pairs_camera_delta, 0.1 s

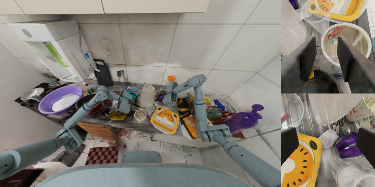R 169 45 672, -32 33 89, 30 -85 43, 88. L -25 122 649, 68 47 57, -8 81 -58, 32. Base. Camera 680, -1 -69 -73

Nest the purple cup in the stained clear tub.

R: position x=+18 y=-22 z=+37 rotation rx=-1.1 ry=+4.2 rz=-5.2 | L: position x=+0 y=+0 z=+0 rotation rx=-0.1 ry=+0.0 rz=+0.0 grip=+1 | base forward=+0 left=+0 turn_left=+0.0
